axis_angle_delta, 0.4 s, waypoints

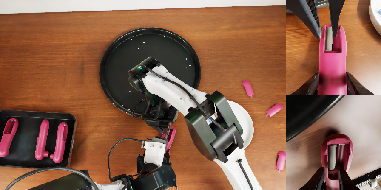R 258 -6 42, -45 -20 -87, -21 -92 32, 17. L 191 2 34, 69 -35 -63, -27 -94 22, 31. Camera 29 37 925, 37 3 -93, 0 -100 -3

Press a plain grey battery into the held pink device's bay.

right position: -0.4 -1.4 1.0; rotation: -0.12 -0.99 0.12 8.7; gripper: 1.6
left position: 0.0 0.0 0.0; gripper: 1.8
